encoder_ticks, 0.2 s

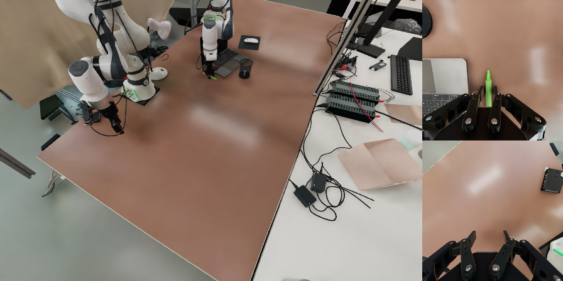R joints -35 -16 -33 -161 -15 146 72, 157 -857 121, -1 2 -100, -81 59 2, 71. L joints -59 62 -13 -65 15 124 -61, 303 -175 13, 1 0 -100, -22 -98 0, 30. Camera 849 -1167 878, -28 49 -83, 88 47 -2
1649,1872,1667,220,1877,3704,2862,71,1375,2749,1902,1312,2214,3457,1351,30

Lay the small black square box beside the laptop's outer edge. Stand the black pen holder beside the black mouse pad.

1604,1876,1621,205,1849,3738,2816,78,1375,2735,1904,1306,2216,3452,1349,30
